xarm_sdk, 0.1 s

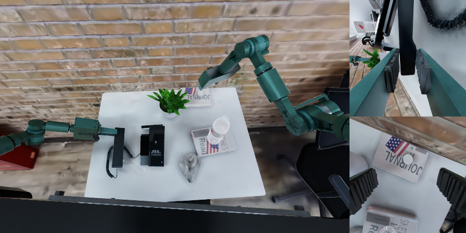R 594 -138 176, 29 16 -94, 48 -88 -1, 80. L 358 310 71, 13 -87 -47, -3 47 -88, 22. Base. Head 3 62. Camera 61 4 818, 47 2 -88, 5 -100 1
right.set_servo_cartesian([593.6, -137.9, 175.8, -179.6, -19.7, 28.3])
right.set_gripper_position(847)
left.set_servo_cartesian([357.6, 310.2, 71.1, -118.2, 2.0, -172.5])
left.set_gripper_position(232)
base.move(0.0, 0.0, 0.0)
head.move(2.8, 61.9)

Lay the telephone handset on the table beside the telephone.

right.set_servo_cartesian([593.6, -137.6, 175.7, -179.7, -19.6, 28.3])
right.set_gripper_position(850)
left.set_servo_cartesian([356.9, 335.0, 57.6, -122.9, -0.2, -169.8])
left.set_gripper_position(0)
base.move(-0.1, 0.1, 0.0)
